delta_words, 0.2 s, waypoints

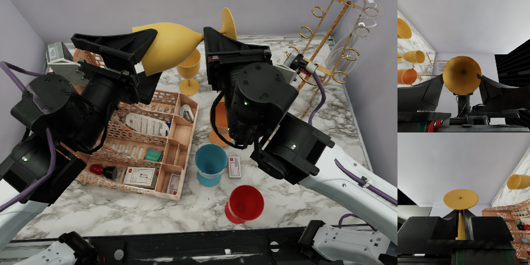R 24 350 339, -6 1 100, 2 100 -1, 10. L -88 355 307, 36 1 93, 1 -100 1, 87. Camera 797, -1 92 40, 100 1 0

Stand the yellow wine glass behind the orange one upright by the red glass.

R right 0 tipaway 0 close 10 L left 1 up 5 away 4 ccw 1 open 1
